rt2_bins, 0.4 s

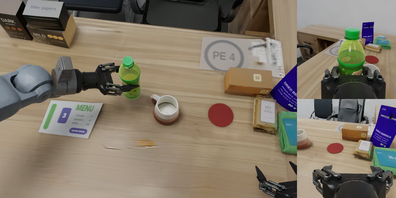R 302 -330 106, 79 21 -57, 25 -97 -2, 103. L 506 116 167, 38 -83 -41, -91 -42 1, 60. Camera 115 20 903, 40 5 -91, 12 -99 0

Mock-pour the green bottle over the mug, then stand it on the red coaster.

0 128 128 128 128 128 128 0 139 110 142 144 104 121 207
